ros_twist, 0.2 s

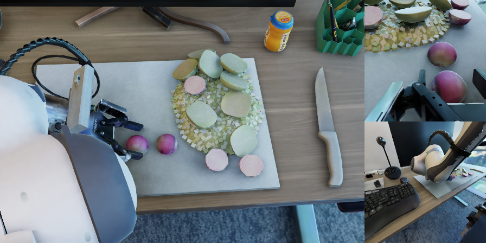R 628 26 31, 0 -88 -47, -100 0 0, 66. Camera 152 -2 861, 54 -7 -84, -3 -100 6

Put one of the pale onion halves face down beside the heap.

twist: {linear: {x: 0.006, y: -0.004, z: 0.100}, angular: {x: 0.00, y: -0.01, z: 0.11}}
gripper: {position: 0.068}
